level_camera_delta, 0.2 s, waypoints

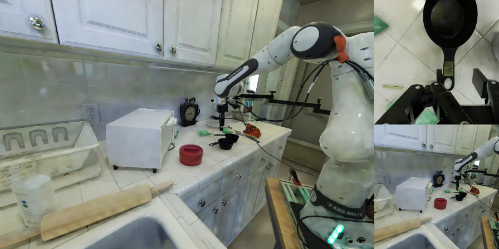R 250 313 930, 9 100 -2, -15 0 -99, 45. Camera 399, 2 31 95, 100 -6 0

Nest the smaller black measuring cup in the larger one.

R505522505501502501499
